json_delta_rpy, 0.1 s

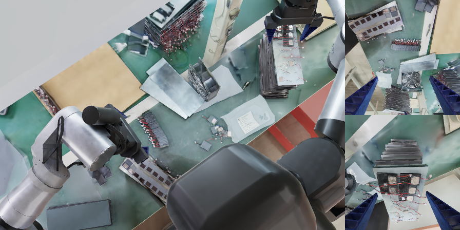R 302 -524 179, -21 14 -97, -54 -84 -1, 97. L 321 24 239, 0 -26 -97, 100 0 0, 102. Camera 148 22 1119, 17 -12 -98, -59 -81 0

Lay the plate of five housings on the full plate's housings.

{"right": {"position": {"x": -0.1, "y": -0.2, "z": 5.8}, "rotation": {"roll": 0.0, "pitch": 0.0, "yaw": 0.1}, "grip": 0.95}, "left": {"grip": 1.00}}
